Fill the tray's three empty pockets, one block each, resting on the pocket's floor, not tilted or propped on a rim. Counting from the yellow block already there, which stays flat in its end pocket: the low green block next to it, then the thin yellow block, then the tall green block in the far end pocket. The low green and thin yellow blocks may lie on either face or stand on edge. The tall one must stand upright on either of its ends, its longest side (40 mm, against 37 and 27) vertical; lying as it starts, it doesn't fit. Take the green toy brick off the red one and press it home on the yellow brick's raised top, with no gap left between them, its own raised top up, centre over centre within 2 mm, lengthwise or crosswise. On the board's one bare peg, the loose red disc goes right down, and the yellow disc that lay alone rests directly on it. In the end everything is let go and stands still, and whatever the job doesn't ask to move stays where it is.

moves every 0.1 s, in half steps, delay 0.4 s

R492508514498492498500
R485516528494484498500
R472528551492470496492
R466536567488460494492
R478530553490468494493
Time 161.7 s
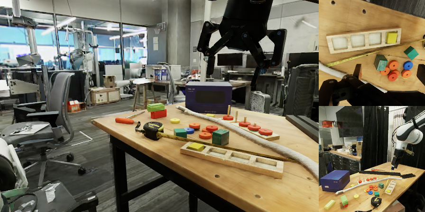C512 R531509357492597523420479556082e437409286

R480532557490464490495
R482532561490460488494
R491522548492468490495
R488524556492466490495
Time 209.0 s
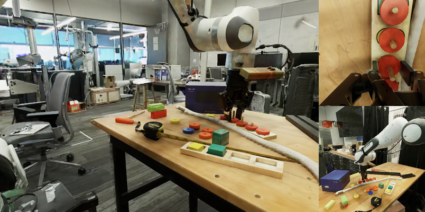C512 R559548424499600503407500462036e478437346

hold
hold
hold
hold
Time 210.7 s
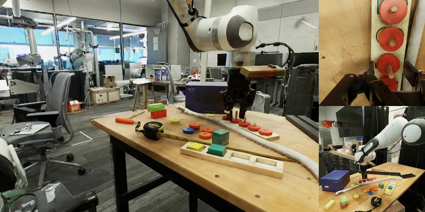C512 R561547423501600502407502463046e478436346

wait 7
R500472500
R500446500
R486406502
R470374505
R442390512
R420420514
R406454515
R398484509496500504500
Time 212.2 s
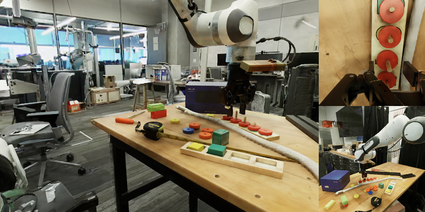C512 R560539423502600502407503463046e476433344

R394496507496500504500
R396498507
R426496504
R426492506500498502505
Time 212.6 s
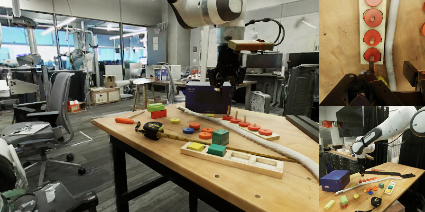C512 R549528427502600502407503463046e470428341

R424492510502498500505
R412492515
R432494512
R428496512
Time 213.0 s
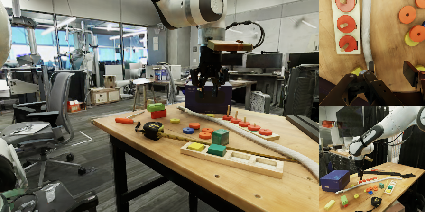C512 R536529429500600499407500463047e464424340

R426498512
R422500514
R432500512502500500500
R448512510
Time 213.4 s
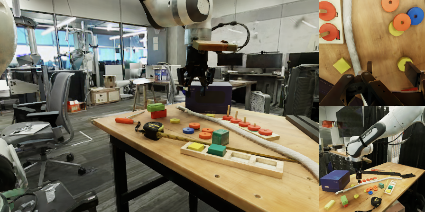C512 R525529431500600499407500463051e461422338

R466520507
R478528505
R484528504
R486524506
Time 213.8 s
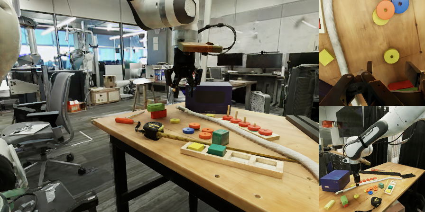C512 R514530433500600499407499463051e458421337

R488520510
R488518512
R490518514
R490520514
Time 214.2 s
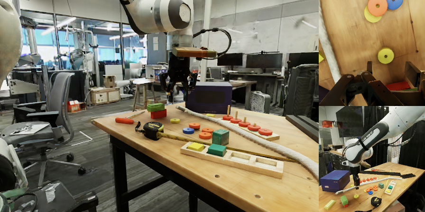C512 R511534432500600499407499463051e457420337

R492520514
R494514514
R498510514
R498506514
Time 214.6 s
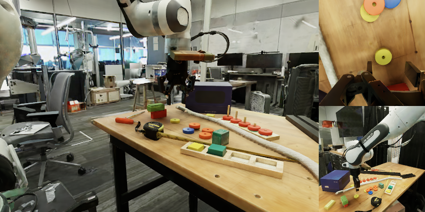C512 R510536432500600499407499463051e457421338

R500504514
R500504514
R500504514
R500504512
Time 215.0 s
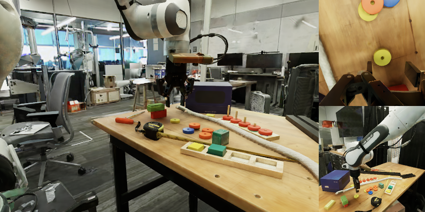C512 R509537432500600499407499463051e457421338

R500502508
R502502504
R504500502
R506498502
R506498502
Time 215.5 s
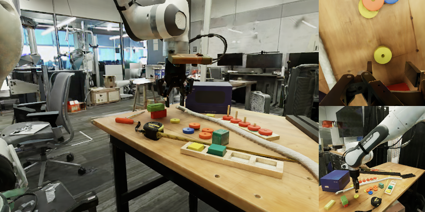C512 R509538434500600500407500463051e457421338

R504498502
hold
hold
hold
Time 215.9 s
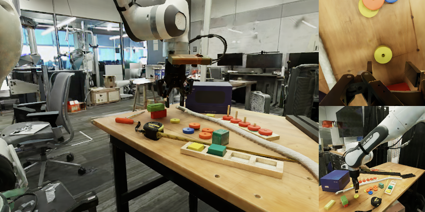C512 R509538434500600500407500463051e457421339

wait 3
R500520498
R500538498
R500550498
R500542500
R498538500
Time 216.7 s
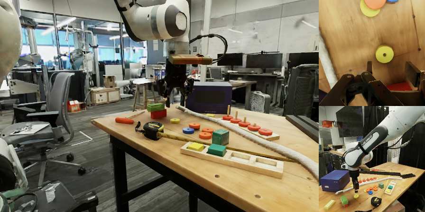C512 R509538434500600500407500463051e458422339

R498530498
R498526498
R498524498
R496522496
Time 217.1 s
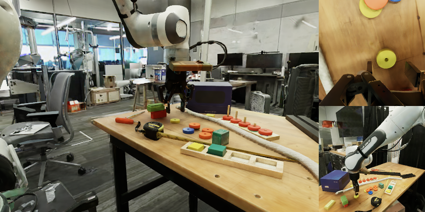C512 R509545434500600499407500463051e459423342

R496522496
R496520496
R494520496
R494514494
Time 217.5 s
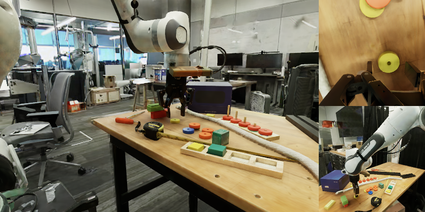C512 R510548434500600499407500463051e459425343

R494508494
R494504494
R494500494
R494500494
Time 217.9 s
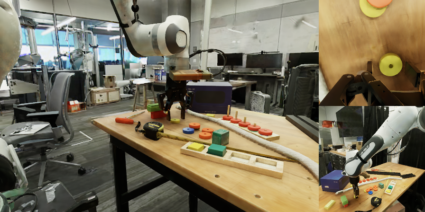C512 R510551435501600499407500463051e460426345

R494500494
R494498494
R494496496
R496494496
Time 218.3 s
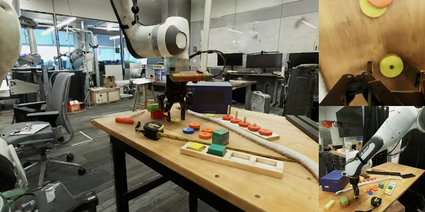C512 R510552435501600499407500463051e460426345

R496492496
R498494498
R498496498
hold
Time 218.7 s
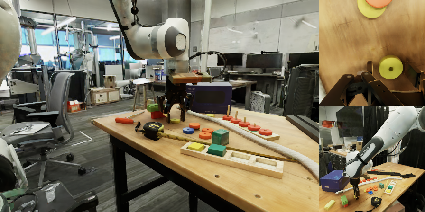C512 R509552434500600500407500463051e460426345

hold
hold
hold
hold
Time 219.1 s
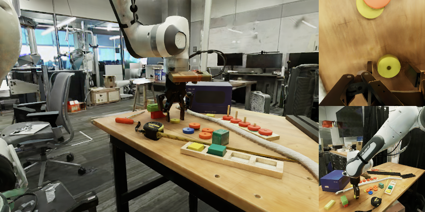C512 R509551434500600500407500463051e460425344

R502502502500498500460
R502502502500498500460
R502502502500500500460
R502502502500500500461
R500502502500500500465
R500502502500500500465
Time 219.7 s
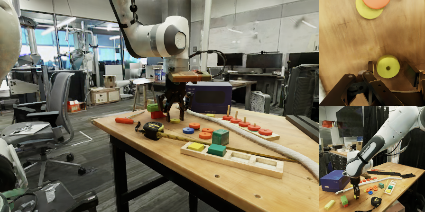C512 R509551434500600500407500462040e459425344

R502502502500500500465
hold
hold
hold
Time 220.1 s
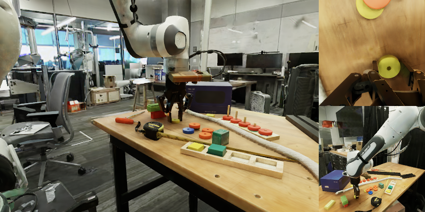C512 R509551434500600500407500462036e459425343

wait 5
R500472502
R500444502
R502398500
R500358494
R529348479502500494490
R561354466508500488490
R585402453511498482490
R592446445511498482490
R592482445511498480490
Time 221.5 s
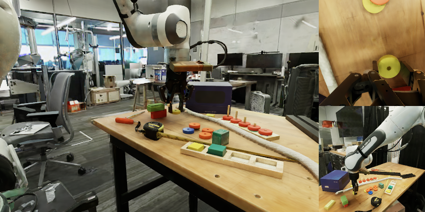C512 R510540436500600503407501462036e459423340

R565498456507498484490
R561500460509498484490
R565494464511498482490
R577490460515498480490
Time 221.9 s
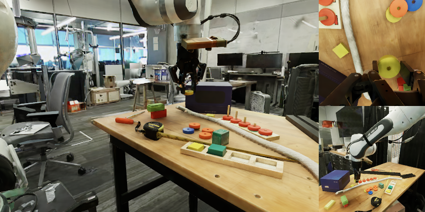C512 R525525433508599512408512463036e458418332

R561490462511500484490
R563490460511500484490
R565490462513500484490
R567492464515500482490
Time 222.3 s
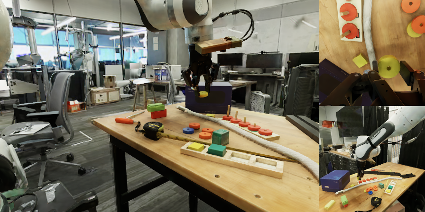C512 R536526430516597518409522464036e460418330

R555494466514500486490
R539508473510500490490
R525520481508500492490
R518526487506498494490
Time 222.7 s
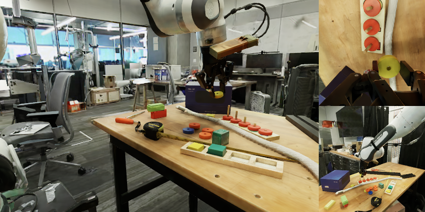C512 R548525425525594525412532466036e461418329

R514528492504498496490
R512526494
R510520496504500496490
R508516498
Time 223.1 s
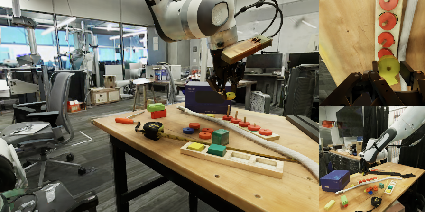C512 R555527422529591529413538468036e463418329

R506514498
R504514498504500498490
R504512500
R500508500
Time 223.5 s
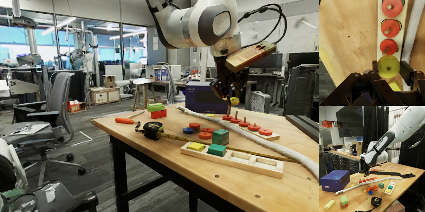C512 R558531421531590530414540469036e465419330

R496504500
R494500500
R494498502
R494498500
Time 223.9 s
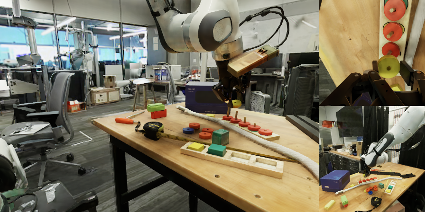C512 R559533420532589531414541470036e466420331

R494498500
R494500500
R494500498
R496498498
R498498498
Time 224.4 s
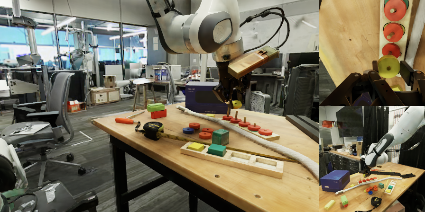C512 R559533421532589532414541470035e466420331

R498496498
R498496498
R498496498
R498496498
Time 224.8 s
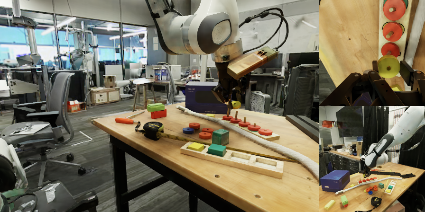C512 R559533421532589532414542470035e466420331

R498496498
hold
hold
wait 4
R502510502
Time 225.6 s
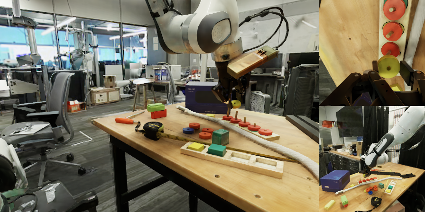C512 R559533421532589532414542470035e466420331

R504516504
R504520504
R508524506
R510528510
R512528512
R514528512
R514522512
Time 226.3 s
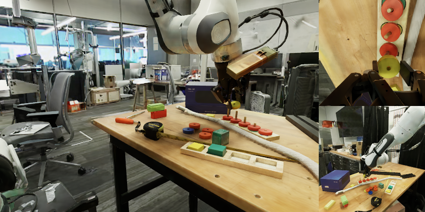C512 R558534420531589532414541470035e466420331

R514516512
R514512514
R514508514
R512508514
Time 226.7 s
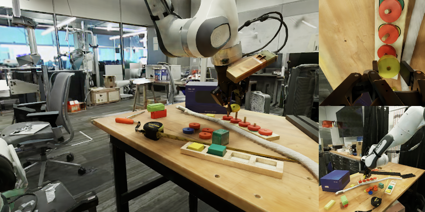C512 R558537420531590532414541469035e467421332

R510506512
R508504508
R504500504
hold
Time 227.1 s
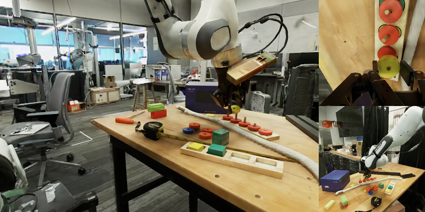C512 R559537421532589532414541470035e468422333

hold
hold
hold
hold
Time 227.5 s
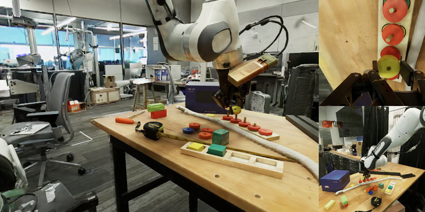C512 R560538422532589532414542470035e469423334

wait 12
R498502496
R498502496
hold
hold
hold
hold
hold
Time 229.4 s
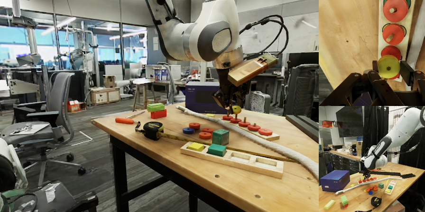C512 R560538422532589532414542470035e469422334

R502502502
R504502502
R504504504
R504504504
R506504506
R506504508
R508506510
R508506510
R508506512
R510506512
R510508512
R512508512
R512510512
R510510514
R510510514
R510510514
R510510514
R512510512
R512510512
R510508510
R508506508
R504504504
hold
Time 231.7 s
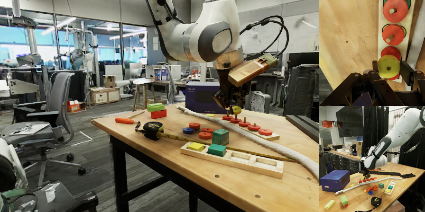C512 R560539422532589532414541470035e469423334

hold
R498502498
R496502498
R496502498
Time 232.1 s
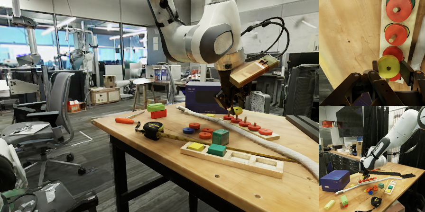C512 R562539423532589532414542470035e470424335

R496502498
R496502498
R496502498
R498502498
R498502498
R498502498
R498502498
R498502498
R498500498
R498500498
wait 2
R498502498496500506490
R498504500494500510490
R500508500488500514490
R500510500483500519490
R502512500481500521490
R506514502479500519490
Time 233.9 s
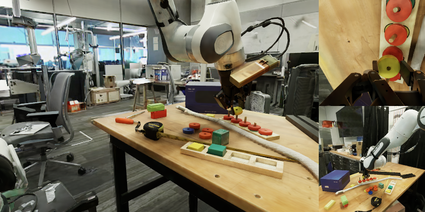C512 R561539423530590531414540469035e470424335

R512516502479502517490
R516518502476502515490
R516520502478502515490
R516520502478504513490
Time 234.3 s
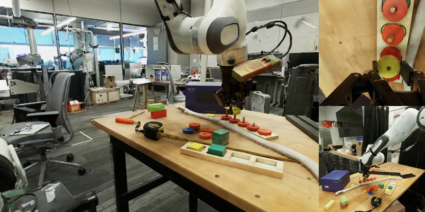C512 R559539423521595525410529466035e471425336

R516522502482504509490
R516522502484504506490
R516524502484506506490
R516528502482506507490
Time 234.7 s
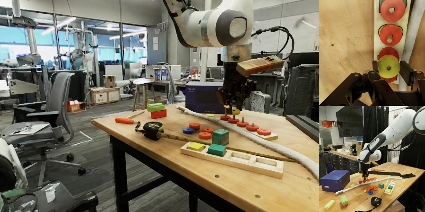C512 R559540423509598516409515462035e473428338

R516528502482506507490
R522522503484506504490
R526508503488506500490
R526500503492504496490
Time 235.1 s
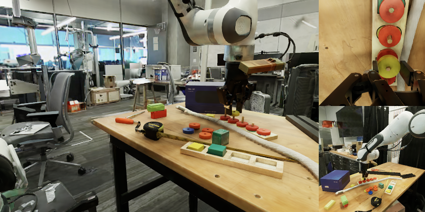C512 R558543422502600509408506461035e476431341

R526500503494504494490
R526500503496506492490
R526500501496506492490
R526500501496506492490
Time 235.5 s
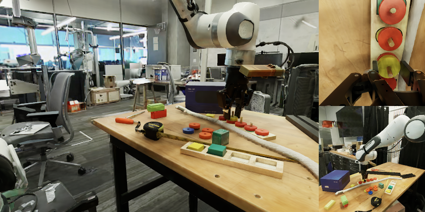C512 R557546422497600504408499461036e478434344

R524500501498504492490
R518500501498502494490
R512500500
R508500500
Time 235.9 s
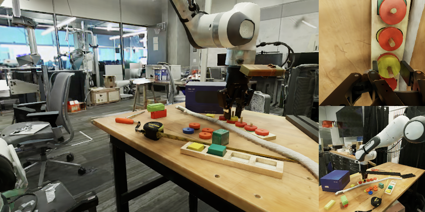C512 R558546422498600503408499462036e479435344

hold
hold
hold
hold
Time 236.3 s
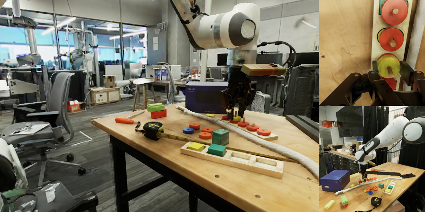C512 R561546423500600502407501463036e479436345

hold
hold
hold
R498500502502500500514
